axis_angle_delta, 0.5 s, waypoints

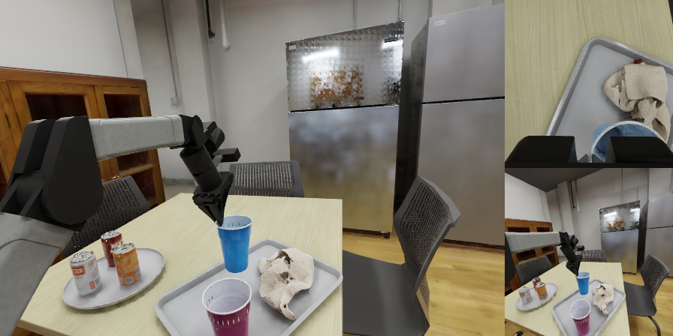R 502 -116 187, 42 -16 -89, -22 -97 7, 4. Camera -31 -349 452, 94 24 -23, 23 -97 -8

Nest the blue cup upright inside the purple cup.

position: -6.6 -1.6 10.8; rotation: -0.10 -0.56 -0.82 5.4; gripper: 0.3
